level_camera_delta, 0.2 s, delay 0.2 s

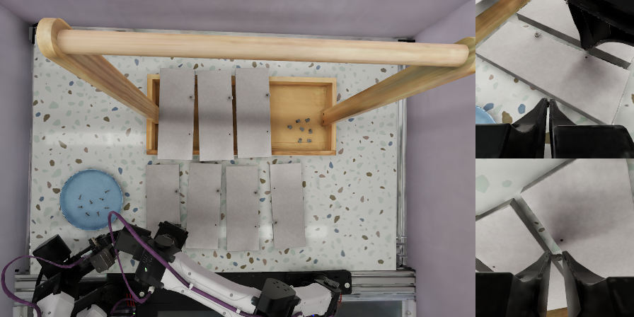R -127 850 -195, -6 99 -16, -89 2 46, 13. L -246 843 -191, 82 22 53, 54 2 -84, 5. Camera 900, 5 100 1, 100 -5 0

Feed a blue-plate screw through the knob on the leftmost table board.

R497503496497499501494 L507489497500501494495
